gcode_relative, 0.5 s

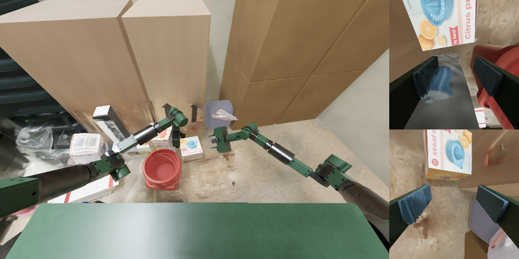R 631 -111 207, 38 46 -81, 85 17 49, 72. L 615 122 222, 0 5 -100, -100 -8 0, 55. Base. Camera 139 1 972, 62 1 -79, 0 -100 -1

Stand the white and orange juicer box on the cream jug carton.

T1 G91 G1 X5.8 Y7.4 Z-1.3 A-0.3 B-0.5 C1.4 S70.9
T2 G91 G1 X0.1 Y0.0 Z-2.4 A0.0 B0.0 C0.0 S53.5
